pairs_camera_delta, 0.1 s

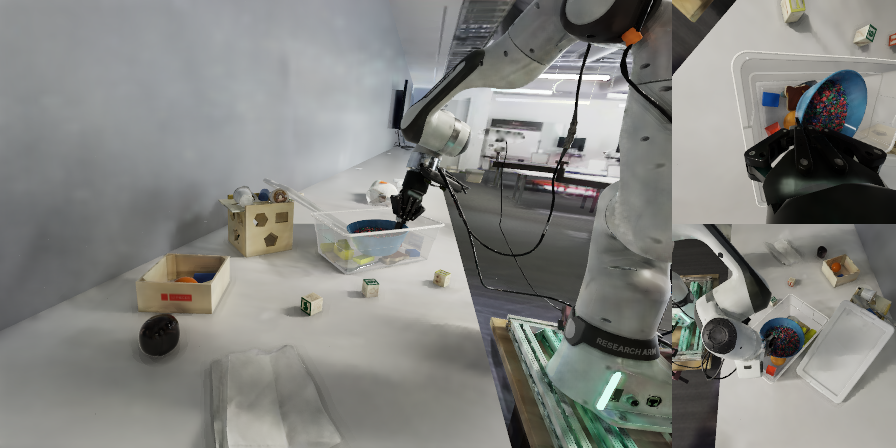R 187 9 959, -34 94 8, -80 -25 -54, 3. Camera 358, 8 -95 -29

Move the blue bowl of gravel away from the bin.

position x=+4 y=-43 z=-10 rotation rx=+0.0 ry=-0.5 rz=+0.4 grip=-3
